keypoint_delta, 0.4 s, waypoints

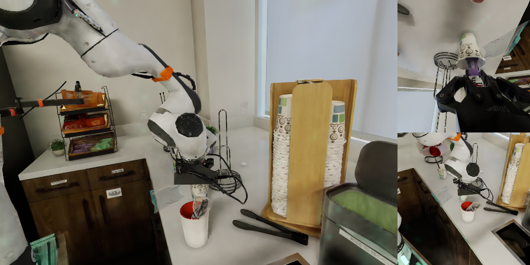R -35 359 746, 0 71 71, -100 -4 3, 41. Camera 503, -2 27 96, 100 7 0

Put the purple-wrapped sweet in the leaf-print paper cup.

R503524500471501497549506496
